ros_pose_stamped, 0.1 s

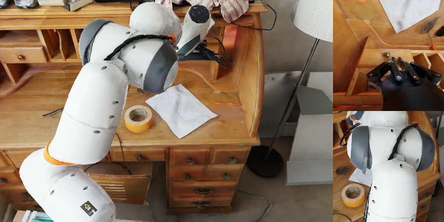R 769 -248 224, 58 7 -81, -12 99 0, 16. Camera -277 -248 957, 68 6 -73, 9 -100 0
pose: {position: {x: 0.7688, y: -0.2482, z: 0.2237}, orientation: {x: -0.059, y: 0.950, z: 0.019, w: 0.305}}
gripper: {position: 0.0164}

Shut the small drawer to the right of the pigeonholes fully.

pose: {position: {x: 0.7558, y: -0.2483, z: 0.2227}, orientation: {x: -0.056, y: 0.953, z: 0.020, w: 0.298}}
gripper: {position: 0.0171}
